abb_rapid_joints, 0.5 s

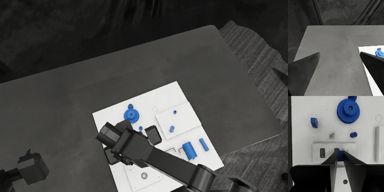R joints 38 110 74 -43 16 32, 340 -49 49, 33 -10 -94, 4 -99 12, 9. L joints 0 70 73 -44 1 1, 353 248 281, 75 -1 -66, -2 -100 0, 86. Camera 169 -34 789, 40 -14 -90, -36 -93 -1
T_ROB_R: MoveAbsJ [37.6,109.5,74.3,-42.6,16.2,32.3], vmax, fine, tool0;
T_ROB_R: g_MoveTo 9.1;
T_ROB_L: MoveAbsJ [-0.1,70.2,72.8,-44.0,0.6,0.8], vmax, fine, tool0;
T_ROB_L: g_MoveTo 86.0;

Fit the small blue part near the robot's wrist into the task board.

T_ROB_R: MoveAbsJ [38.1,110.2,73.9,-41.3,16.8,33.1], vmax, fine, tool0;
T_ROB_R: g_MoveTo 0.0;
